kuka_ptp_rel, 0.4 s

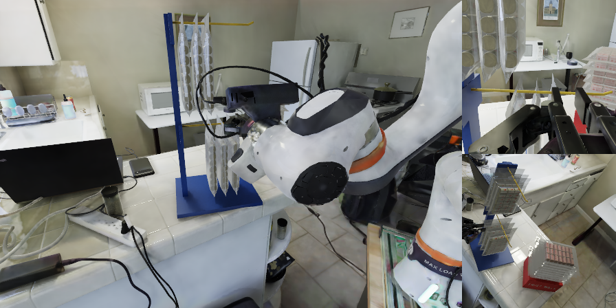R joints 4 -9 39 -131 -85 95 -57, 525 151 307, 70 -72 -2, -72 -70 2, 21. Camera 264 652 466, 46 -78 -42, -86 -51 0

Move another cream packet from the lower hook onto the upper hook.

PTP_REL {A1 -0.27, A2 4.06, A3 0.81, A4 -2.12, A5 -1.68, A6 -1.86, A7 5.51}
GRIP(21.1)
